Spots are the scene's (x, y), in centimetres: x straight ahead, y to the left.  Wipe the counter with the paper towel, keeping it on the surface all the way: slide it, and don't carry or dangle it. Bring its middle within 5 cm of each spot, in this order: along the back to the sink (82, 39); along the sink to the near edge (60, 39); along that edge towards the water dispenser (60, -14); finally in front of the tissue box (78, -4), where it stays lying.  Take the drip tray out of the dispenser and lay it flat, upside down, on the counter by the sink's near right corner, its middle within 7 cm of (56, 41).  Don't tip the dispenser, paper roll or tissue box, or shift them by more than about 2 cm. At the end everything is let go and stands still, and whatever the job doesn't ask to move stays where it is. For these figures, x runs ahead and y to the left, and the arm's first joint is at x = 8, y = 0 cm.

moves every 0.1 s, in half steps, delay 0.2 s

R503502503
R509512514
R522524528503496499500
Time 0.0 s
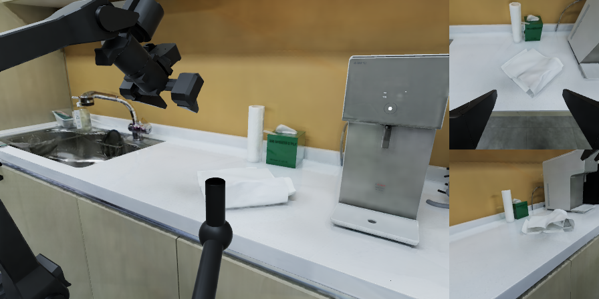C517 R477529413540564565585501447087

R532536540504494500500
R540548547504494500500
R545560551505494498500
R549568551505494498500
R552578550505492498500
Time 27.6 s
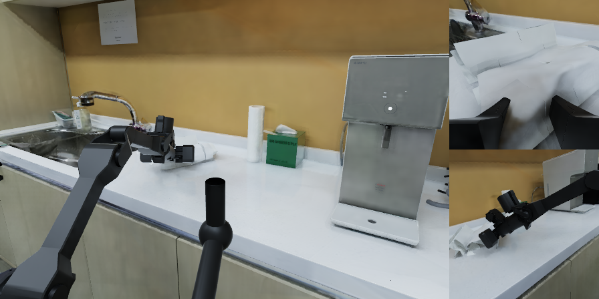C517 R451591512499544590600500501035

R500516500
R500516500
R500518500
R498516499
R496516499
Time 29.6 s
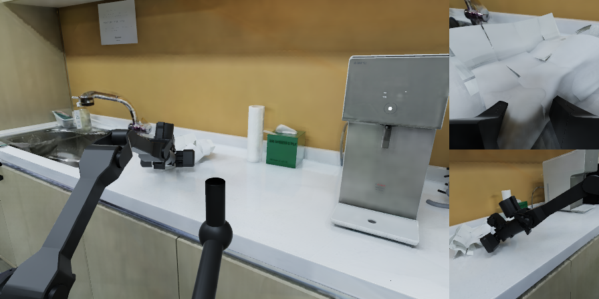C517 R451595513499542591600500501035

R501506498
R501506498
R500508500
R500504500
R500506500
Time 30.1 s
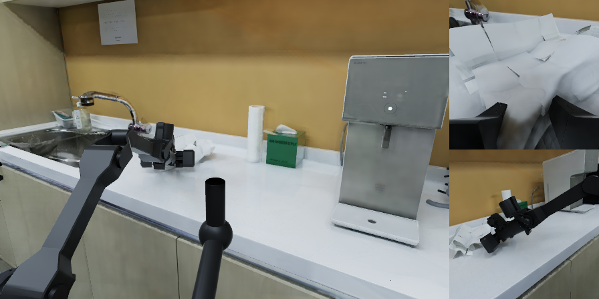C517 R451595513499542591600500501035

hold
hold
hold
hold
R501504498
hold
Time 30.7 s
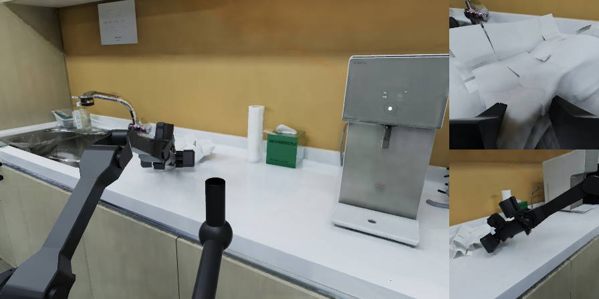C517 R451595513499542591600500501035

R500506500
R498506499
R500506500
R500506500
R500506500
R500504500
R500504500
hold
R501506498
R501506498
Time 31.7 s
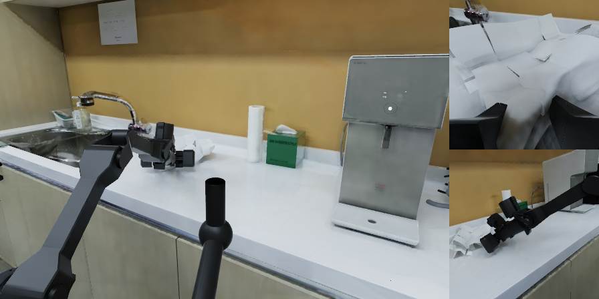C517 R451595513499542591600500501035

R501506498
R500506500
R500506500
R500506500
R497510501
R493514502
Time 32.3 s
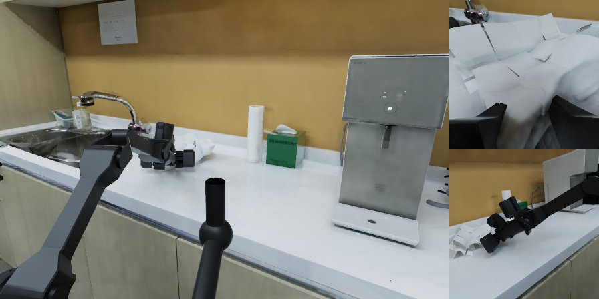C517 R451595513499542591600500501035

R486516508497498501500
R486510509
R481508510498496499500
R482508508
R480510507
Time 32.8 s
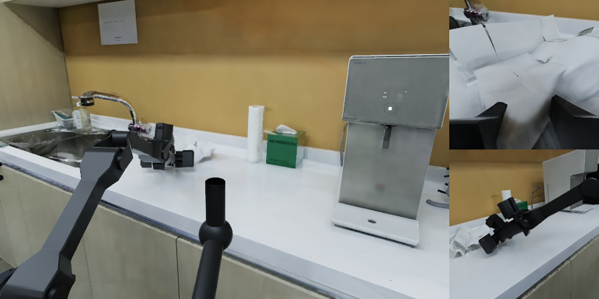C517 R451596514500542591600499501035

R480508507
R480508507499496502500
R483508506
R485508505
R483508504
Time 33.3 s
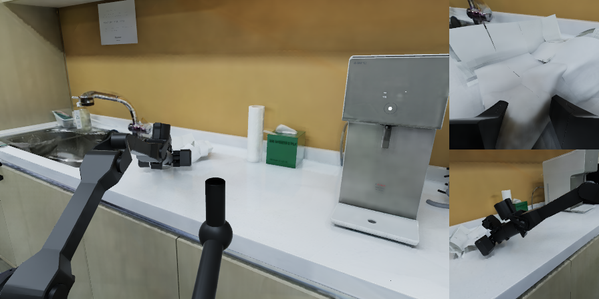C517 R448596516499541591600499502035

R483508504
R485506505
R485508505
R483510504497496501500
R485508505
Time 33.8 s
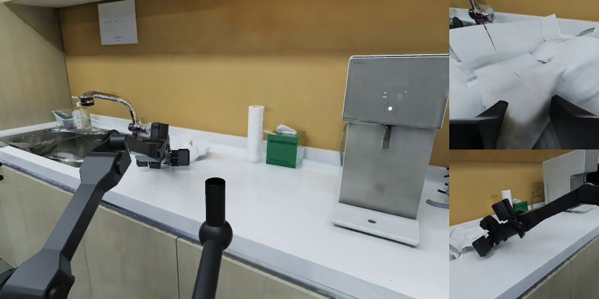C517 R446596517498541591600499503035

R488508504
R486508503
R483508504
R486508503
R489508502
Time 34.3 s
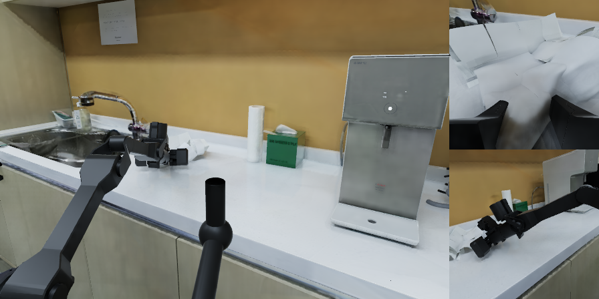C517 R444596519497542591600499504035

R494508500
R492508499
R494508500
R492510499
R494508500
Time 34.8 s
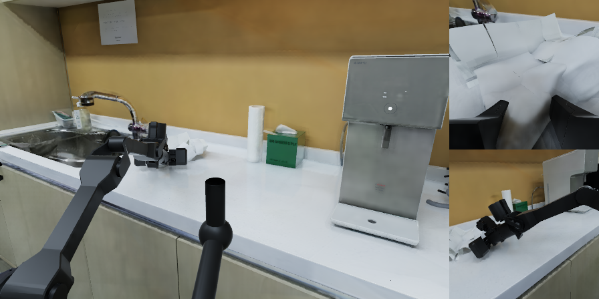C517 R444596519497542591600499504035

R494510500
R492510499
R492510499
R492508499
R492510499
